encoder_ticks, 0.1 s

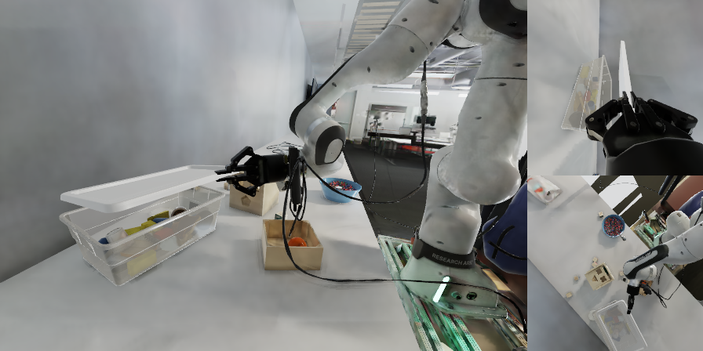R joints -8 -6 11 -151 138 122 -60, 563 150 196, 79 61 -9, 14 -3 99, 13. Camera 328 621 358, 25 -93 -29, -96 -28 6
1957,1974,2172,327,3616,3435,1370,13

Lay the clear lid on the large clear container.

1956,2028,2172,353,3634,3404,1318,0
